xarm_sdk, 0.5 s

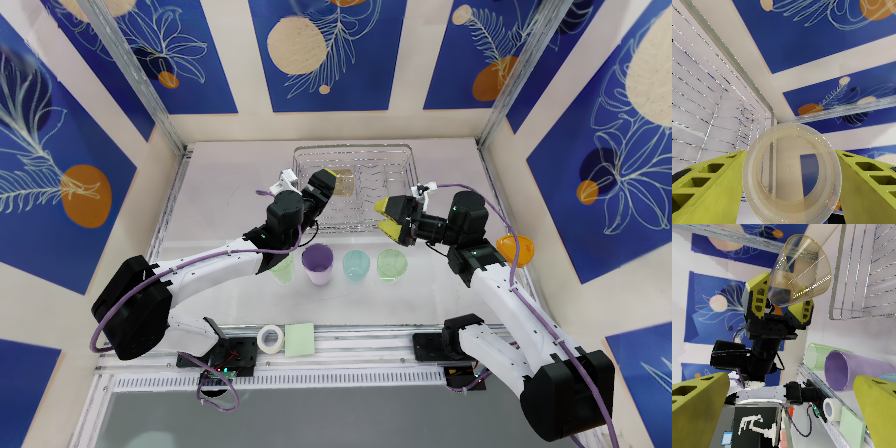R 247 -112 269, 38 91 -14, 12 -20 -97, 92. L 356 12 261, 87 -47 -14, -3 -33 94, 64. Camera -118 -7 854, 51 0 -86, -2 -100 -1
right.set_servo_cartesian([247.2, -111.8, 268.5, -98.2, -10.8, -21.2])
right.set_gripper_position(843)
left.set_servo_cartesian([356.3, 12.1, 261.5, 98.3, -17.3, 59.3])
left.set_gripper_position(586)

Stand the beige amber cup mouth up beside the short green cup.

right.set_servo_cartesian([273.5, -64.6, 294.3, -91.8, -2.2, -23.8])
right.set_gripper_position(848)
left.set_servo_cartesian([325.6, 28.3, 293.5, 91.0, -3.7, 68.0])
left.set_gripper_position(206)
